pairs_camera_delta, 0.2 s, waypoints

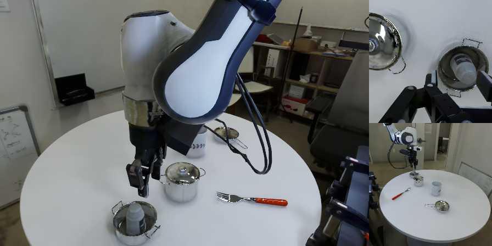R -76 134 524, -5 88 47, -34 43 -83, 56. Camera 488, 5 -89 -46

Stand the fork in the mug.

position x=+103 y=-21 z=+12 rotation rx=-0.3 ry=-5.0 rz=-1.4 grip=-16
